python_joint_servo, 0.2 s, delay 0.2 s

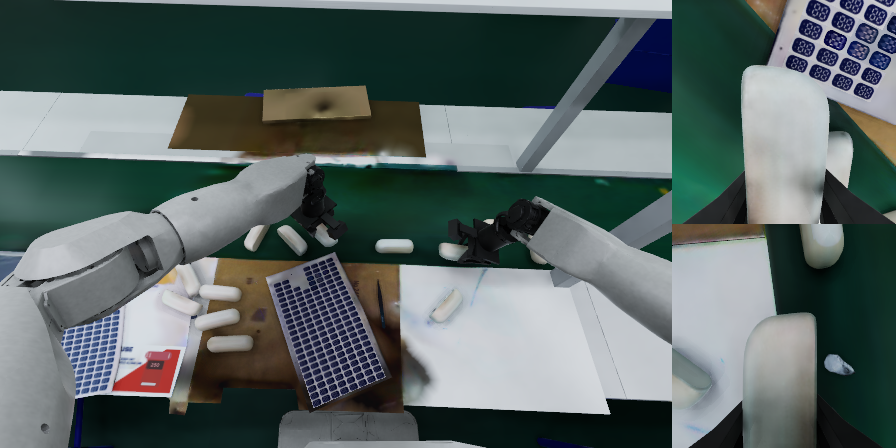R joints -31 -53 59 83 -4 -22 53, 530 -277 92, 5 35 -93, 99 -16 -1, 38. L joints 55 29 -85 -67 -21 -8 68, 601 101 94, -9 -8 -99, -68 73 0, 38. Torso joints -127. Base. Head 0 60. Camera 163 60 874, 50 -1 -86, 0 -100 1
right.servo_j([-0.536, -0.922, 1.036, 1.447, -0.076, -0.382, 0.929])
right.gripper.move(0.038)
left.servo_j([0.954, 0.507, -1.476, -1.167, -0.366, -0.133, 1.185])
left.gripper.move(0.038)
torso.move(-0.127)
base.move(0.000, 0.000, 0.000)
head.move(0.000, 1.054)

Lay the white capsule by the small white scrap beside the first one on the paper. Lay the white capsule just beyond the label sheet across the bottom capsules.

right.servo_j([-0.555, -0.976, 1.107, 1.504, 0.023, -0.170, 1.018])
right.gripper.move(0.027)
left.servo_j([0.901, 0.535, -1.444, -1.284, -0.367, 0.067, 1.194])
left.gripper.move(0.027)
